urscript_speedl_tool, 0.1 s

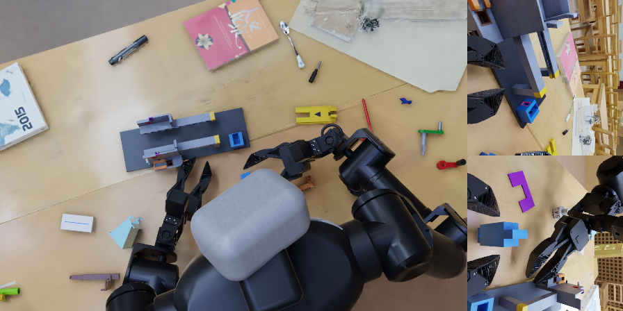R 44 1340 156, -81 50 -31, -35 0 94, 56. L -91 1360 201, 31 42 86, 94 0 -34, 28. Camera 1403, 0 99 16, 100 0 0

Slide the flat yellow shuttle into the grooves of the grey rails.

speedl(in_tool([0.001, 0.003, -0.052, 0.00, 0.00, 0.00]), a=5) # right
rq_move(96) # right
speedl(in_tool([0.000, 0.000, 0.000, 0.00, 0.00, 0.00]), a=5) # left
rq_move(172) # left
